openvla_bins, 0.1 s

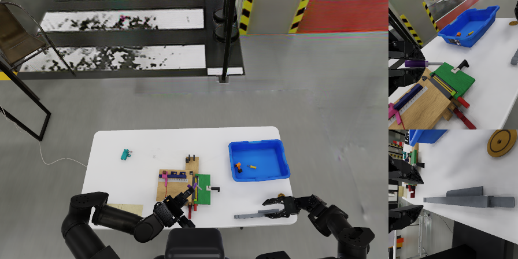R 363 408 1198, -74 35 58, 4 88 -48, 43. L -16 296 1154, 42 -18 89, -66 62 43, 14. Camera 1339, -2 -49 -87

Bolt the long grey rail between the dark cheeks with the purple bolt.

128 132 130 127 129 126 108 128 128 128 128 128 128 0
